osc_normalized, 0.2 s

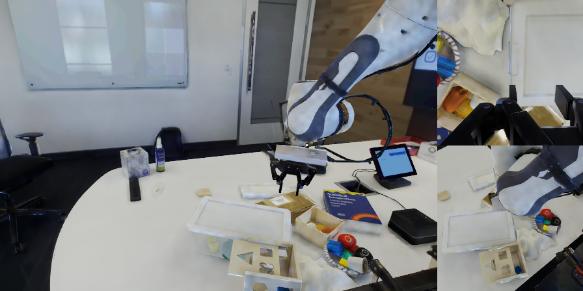R 492 170 248, 2 1 -100, 53 85 2, 48. Camera -141 615 676, 89 -29 -36, -30 -95 3

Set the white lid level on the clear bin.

[-0.003, -0.002, -0.004, -0.004, 0.000, 0.001, -0.09]
